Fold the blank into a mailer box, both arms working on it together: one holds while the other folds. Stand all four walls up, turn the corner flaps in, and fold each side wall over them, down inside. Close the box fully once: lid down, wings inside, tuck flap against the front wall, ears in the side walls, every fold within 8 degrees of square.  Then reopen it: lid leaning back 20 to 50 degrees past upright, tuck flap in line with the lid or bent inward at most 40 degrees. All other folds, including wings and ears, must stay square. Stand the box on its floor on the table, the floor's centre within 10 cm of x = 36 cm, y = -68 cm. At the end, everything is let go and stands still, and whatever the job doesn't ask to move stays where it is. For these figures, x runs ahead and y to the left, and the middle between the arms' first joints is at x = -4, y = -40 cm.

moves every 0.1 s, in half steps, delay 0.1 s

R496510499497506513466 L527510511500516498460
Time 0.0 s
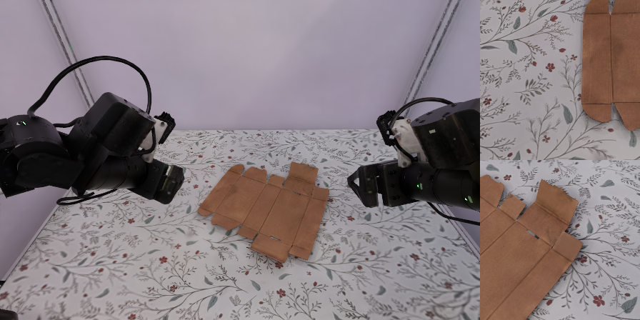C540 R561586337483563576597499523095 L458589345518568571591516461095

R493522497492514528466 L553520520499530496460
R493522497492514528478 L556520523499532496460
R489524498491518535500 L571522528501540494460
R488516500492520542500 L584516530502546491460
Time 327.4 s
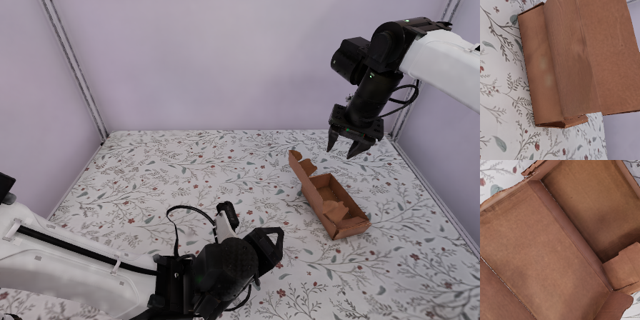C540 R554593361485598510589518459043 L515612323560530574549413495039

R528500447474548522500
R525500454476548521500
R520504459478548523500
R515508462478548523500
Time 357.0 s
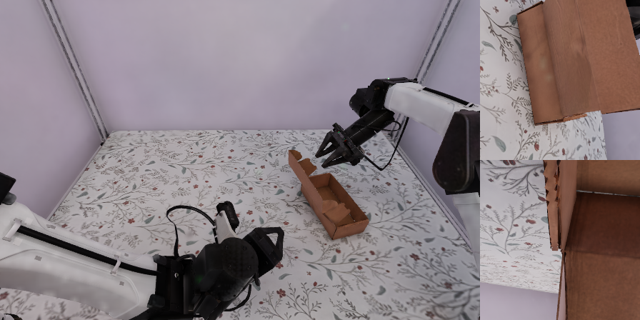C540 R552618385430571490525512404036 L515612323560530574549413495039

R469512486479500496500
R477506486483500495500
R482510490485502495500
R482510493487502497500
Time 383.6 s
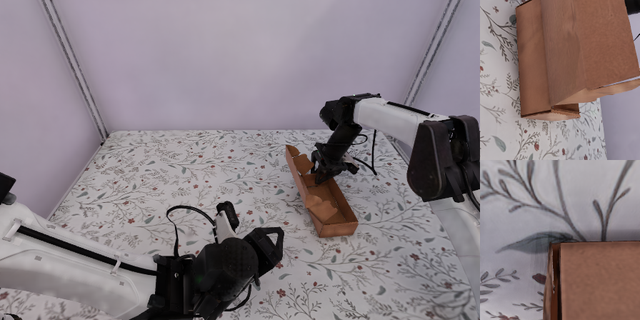C540 R554638389469595497511500401036 L515612323560530574549413495039

hold
R500500498
R499500494498500500500
R504482491495498505500
R510462488494498509500
R514444489495498513500
R514430491495498517500
R514422491496500521500
R510414490497498525500
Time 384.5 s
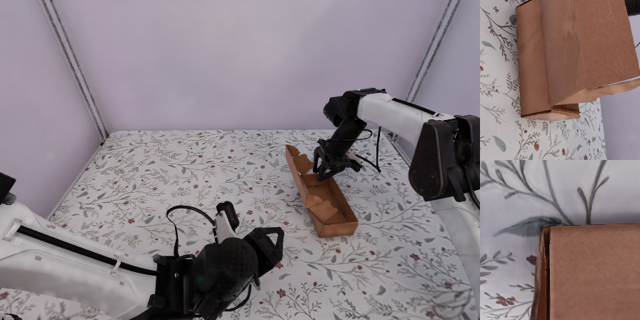C540 R556632389465593495511499401036 L515612323560530574549413495039

R499414484498498529500
R490408482498498531500
R481410479500498529500
R475402479504498528500
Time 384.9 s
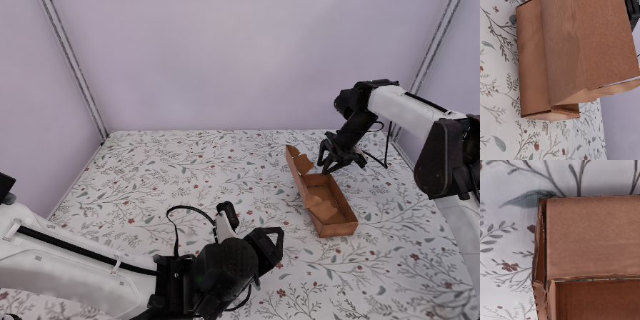C540 R556626387455589492510497401036 L515612323560530574549413495039

R478412484506498521500
R485422487508498517500
R490432490509498513500
R492438491508500511500
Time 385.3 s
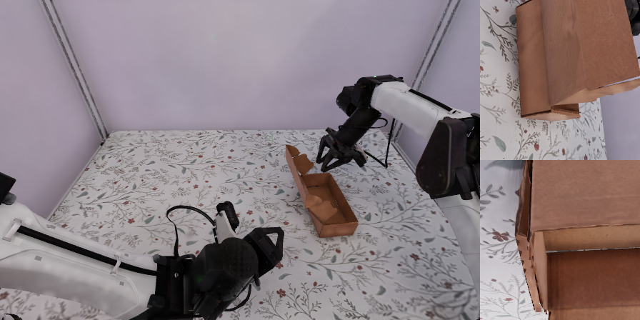C540 R554623386451587492511497401036 L515612323560530574549413495039

R494440493508500511500
R494442493508500509500
R497448495508500509500
R499464494505500505500
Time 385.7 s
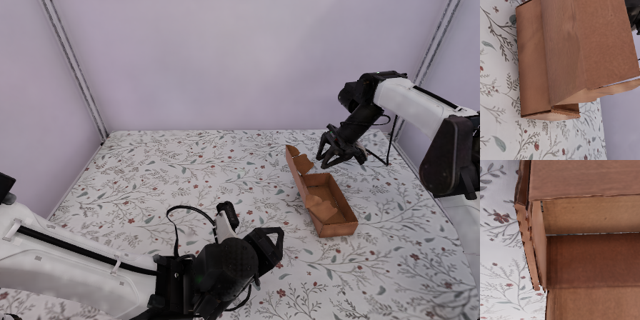C540 R554617386448585495511500401036 L515612323560530574549413495039

R501488496
R502508500
R502516502
R502516502
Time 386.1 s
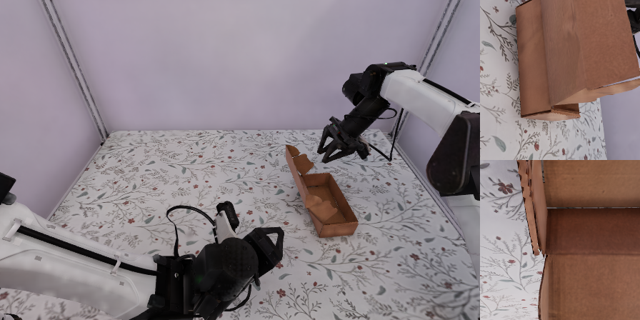C540 R553613385447585496511502401036 L515612323560530574549413495039

R502516502
R502514502
R500514502
R500514502
R500512502
R500512502
R500512502
R500512502
R500506502
hold
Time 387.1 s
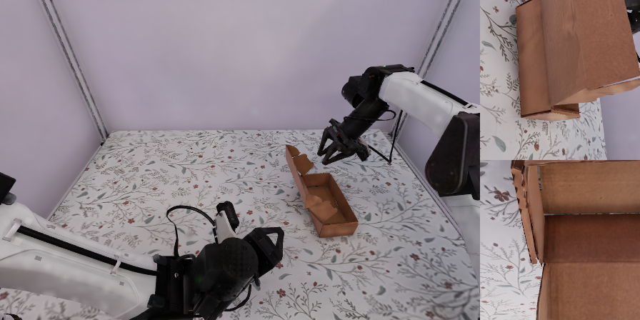C540 R554615385447585494511500401036 L515612323560530574549413495039

hold
hold
R501470477500498510524
R503442453501498522524
R504412428500498529515
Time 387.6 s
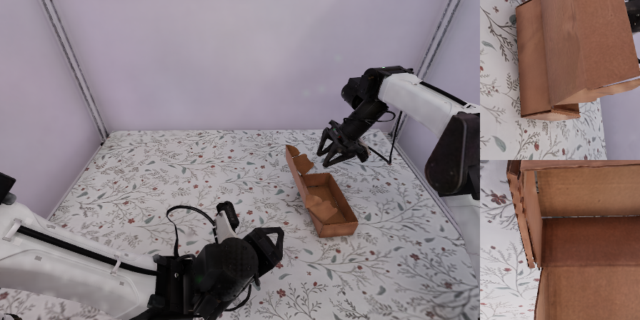C540 R554618382446584490511495401060 L515612323560530574549413495039

R498364421507500535500
R490364453516500529500
R486372452516500527500
R488392443509498525500
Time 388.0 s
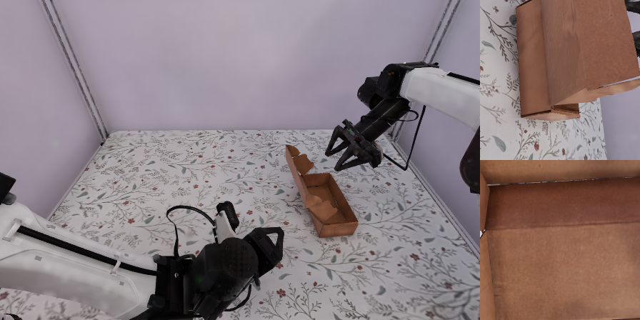C540 R556606374438578491511497401060 L515612323560530574549413495039

R493426448502500518500
R495438466503500514500
R494448481504500509500
R495460485504500507500
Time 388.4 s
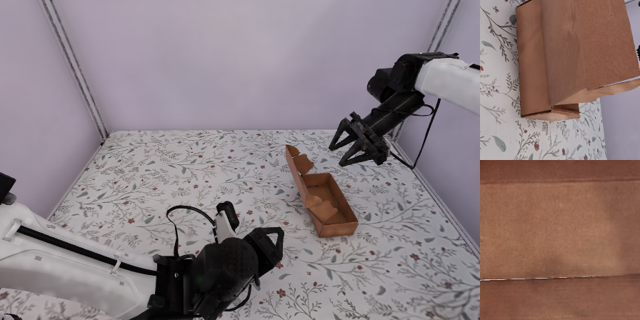C540 R555599369433574492511499401060 L515612323560530574549413495039

R495464487504500507500
R495464487504500507500
R496466489504500507500
R496472491
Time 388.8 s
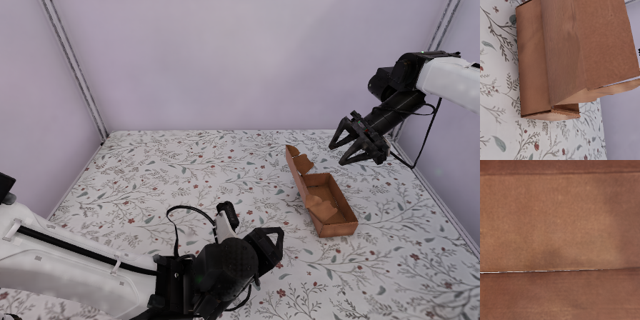C540 R555597368432573492511499401060 L515612323560530574549413495039

R499482494
R500496498
R500504502
R501506504
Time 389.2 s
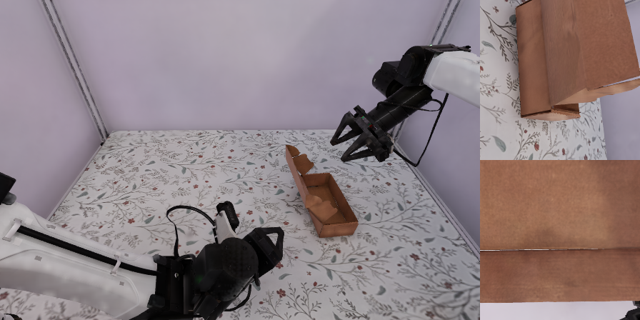C540 R554594367430571493511501401060 L515612323560530574549413495039

R501506504
R501506504
R500506502
R500506502
R500506502
R500506502
R500506502
R500506502
R500506502
R500506502
R500506502
R500506502
R500506502
R500504502
R500504502
R500504502
R500504502
R500504502
R500504502
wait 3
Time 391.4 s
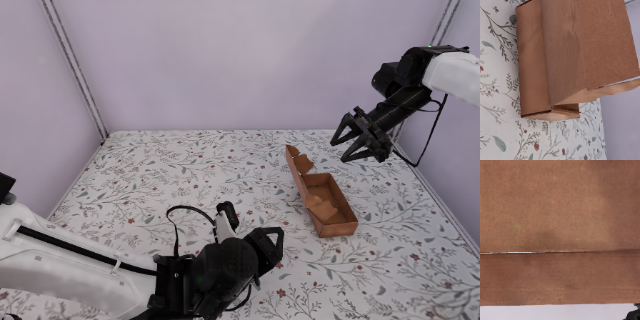C540 R554594367430571492511500401060 L515612323560530574549413495039

hold
hold
hold
hold
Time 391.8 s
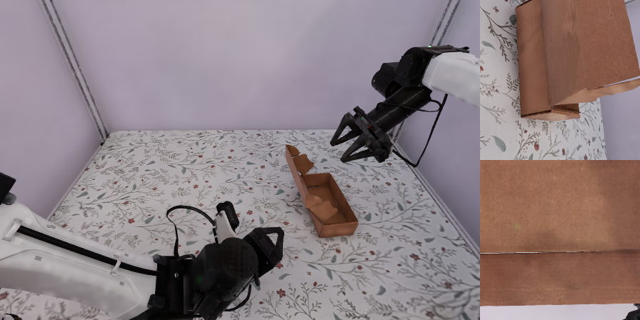C540 R554594367430571492511500401060 L515612323560530574549413495039

done
